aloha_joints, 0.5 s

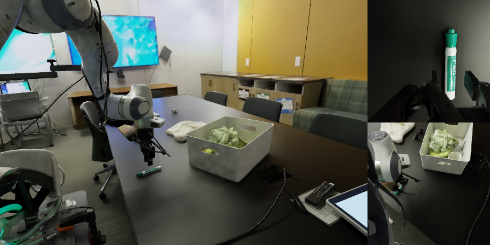R joints 40 39 2 -111 -4 151 38, 454 408 66, -1 -1 -100, -11 99 -1, 42. Camera 269 -441 505, 38 88 -29, 91 -41 -5
[0.690, 0.684, 0.037, -1.940, -0.075, 2.628, 0.662, 0.47]

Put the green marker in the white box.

[0.690, 0.801, 0.037, -1.885, -0.083, 2.703, 0.640, 0.47]
